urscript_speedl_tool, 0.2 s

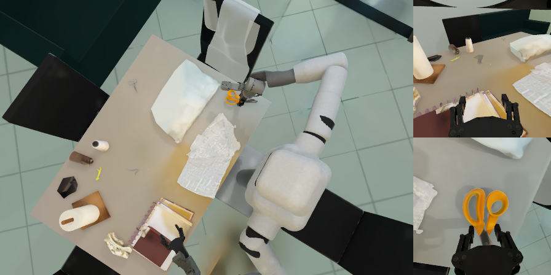R 186 1322 390, -14 99 4, 24 -1 97, 43. L -170 1188 -278, -56 26 79, 82 3 57, 72. Camera 1356, 0 99 13, 100 0 0

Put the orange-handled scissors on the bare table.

speedl(in_tool([-0.005, 0.001, 0.032, -0.02, 0.01, 0.06]), a=5) # right
rq_move(255) # right
speedl(in_tool([0.000, 0.000, 0.000, 0.00, 0.00, 0.00]), a=5) # left
rq_move(0) # left
